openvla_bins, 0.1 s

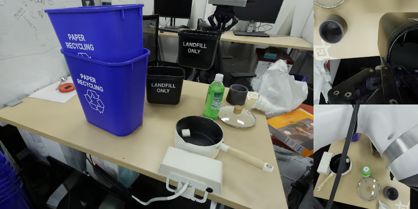R 285 -311 785, 1 75 66, -90 -29 34, 4. Camera 468, 2 -84 -54

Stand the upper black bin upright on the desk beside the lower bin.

120 141 141 129 131 130 0
